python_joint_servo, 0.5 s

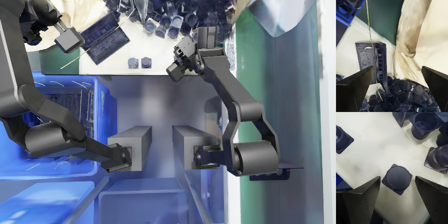R joints 4 104 56 -15 -18 -32, 393 -75 27, 40 35 -85, 65 -76 0, 55. L joints 15 114 113 -68 -7 -110, 438 302 190, 30 21 -93, 75 56 36, 75. Camera 163 6 643, 2 -4 -100, -1 -100 4
right.servo_j([0.075, 1.823, 0.984, -0.263, -0.319, -0.550])
right.gripper.move(0.055)
left.servo_j([0.268, 1.998, 1.975, -1.190, -0.118, -1.918])
left.gripper.move(0.075)

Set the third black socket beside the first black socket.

right.servo_j([0.079, 1.843, 0.980, -0.235, -0.316, -0.544])
right.gripper.move(0.032)
left.gripper.move(0.076)
